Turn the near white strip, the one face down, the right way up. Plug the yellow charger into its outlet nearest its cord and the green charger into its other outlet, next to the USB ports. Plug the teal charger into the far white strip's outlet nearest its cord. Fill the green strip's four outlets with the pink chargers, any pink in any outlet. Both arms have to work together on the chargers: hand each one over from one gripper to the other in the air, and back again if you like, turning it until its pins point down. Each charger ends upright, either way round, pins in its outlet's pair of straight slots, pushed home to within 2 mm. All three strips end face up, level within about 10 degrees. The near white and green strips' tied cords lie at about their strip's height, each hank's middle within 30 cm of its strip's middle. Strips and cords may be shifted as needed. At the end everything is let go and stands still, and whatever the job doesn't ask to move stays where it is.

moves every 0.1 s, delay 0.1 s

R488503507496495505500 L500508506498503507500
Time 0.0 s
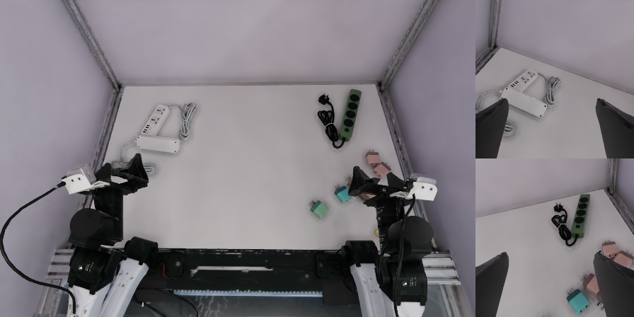C560 R583663338510493599598520492083 L422653343484486598593466511083

R475506515493490511500 L501516512495506514500
R465508522489486515500 L503523517493509520500
R465508525487488518500 L514528522491517523500
R471502525489492519500 L524527524491524525500
R468493523492490522500 L520523522493523526500
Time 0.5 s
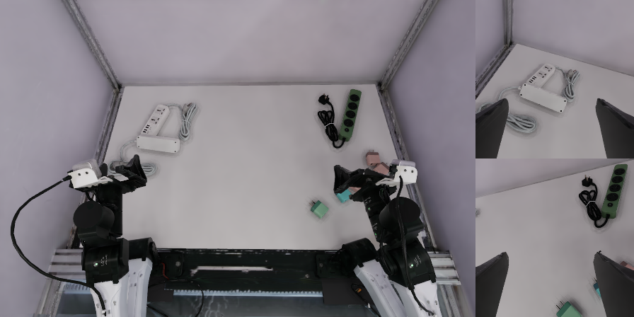C560 R572671344493509599595531504083 L419660347485493599597481514083

R461487522495486523500 L515518521495520527500
R457484522496484524500 L514516520496519528500
R454482522496482524500 L511516520497518529500
R453481522496481525500 L508517520497516529500
R453480522496481525500 L505518520498515529500
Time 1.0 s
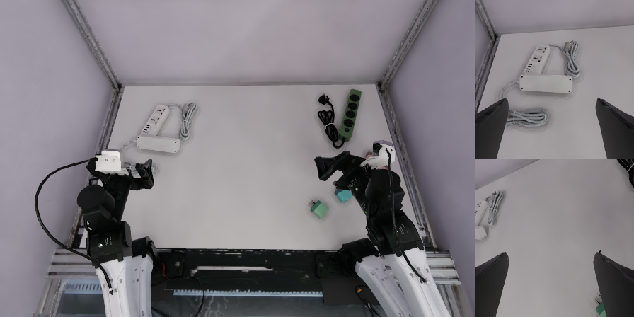C560 R560677353476524594585552508083 L423671354506505600599508494083

R452478522497481525500 L503518520498514529500
R451476522497481525500 L504518520498514529500
R452474523498481525500 L504517519498515528500
R452473523498482525500 L504517519498515528500
R452472523498482525500 L504518520498515528500
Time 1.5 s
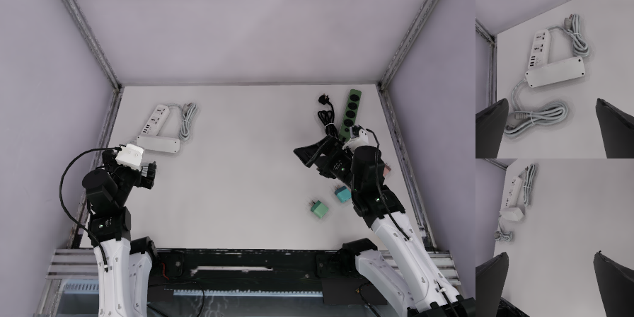C560 R544682362453531583567574510083 L423681361517519597591535477083

R452471523498481525500 L504517520499515528500
R451471522498480525500 L504516520499515528500
R450469520499480525500 L503515520499515528500
R450469520499480525500 L502514521500514528500
R450470519499480525500 L500512522500513528500
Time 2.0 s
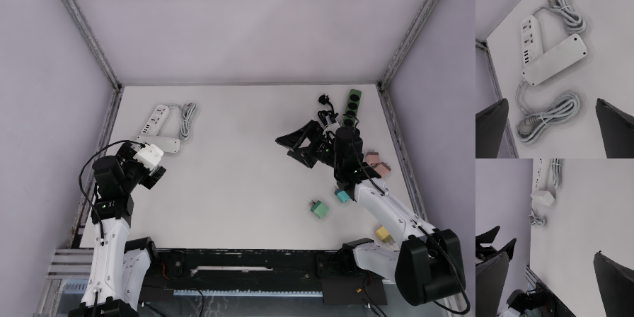C560 R529686372432530568544590505083 L424693367526536589572554457083

R451471520498480525500 L498508523501513528500
R451473519498480525500 L497506524501512528500
R452473518498480526500 L496501525503512528500
R453473517498480526500 L496502526503512528500
R454473517497480525500 L496505526502512528500
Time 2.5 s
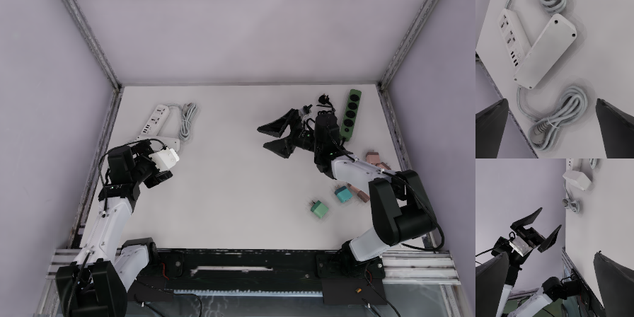C560 R513688382415518550519598497083 L425705373527554580546566440083

R466471510501484519500 L496506527501512528500
R479469502504489513500 L496506527501513527500
R490469494507493509500 L496504527501512526500
R494471495508495506500 L496501524502511523500
R494476496507496505500 L497498522503509520500
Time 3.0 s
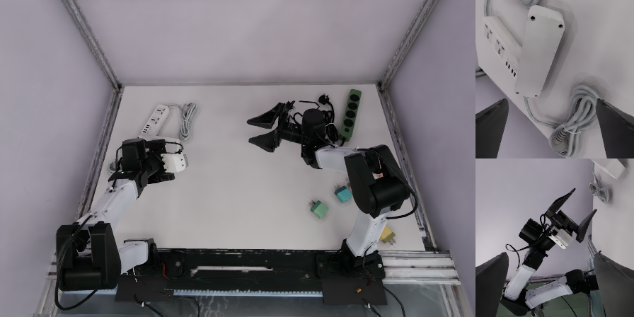C560 R504687386408506539503600492083 L425714379521568571516569429083

R494479497506497503500 L497493518505506514500
R495482497506497503500 L497492517505505512500
R496487497504498502500 L498492516504505510500
R499493498 L499493516504505509500
R500496499 L500494516503505509500
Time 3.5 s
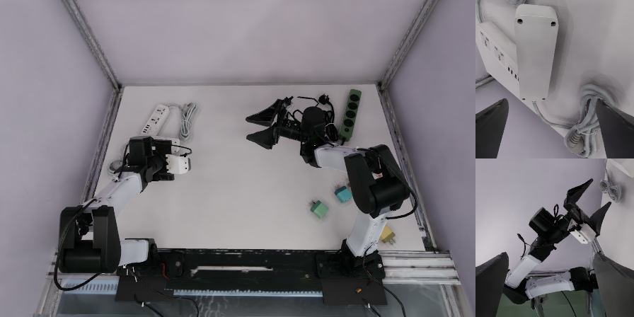C560 R503682385407501536500600497083 L424718382515572567500568427083

R500497500 L500495515503505509500
R500498500 L501494516503505509500
R501498500 L501492514504504507500
L500490512504503505500
L500488510505502503500
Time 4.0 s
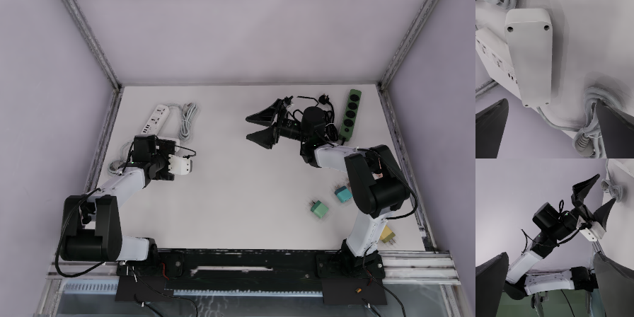C560 R503681385407500536499600497083 L424720384512575565490566425083

L501488510505501502500
R500502501 L501488510505501501500
R500502501 L501489509505501501500
R500502501 L501490508504501501500
R500502501 L501493506503501500500
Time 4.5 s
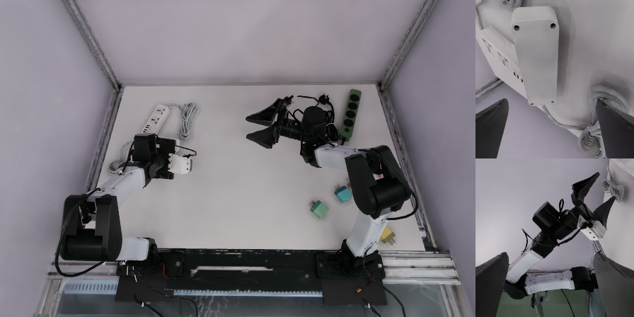C560 R503681385407500536499600498083 L424719386511574566488567427083

R500502501 L501496503
L501498501
hold
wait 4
L495502513505501499500
L490503528511502499500
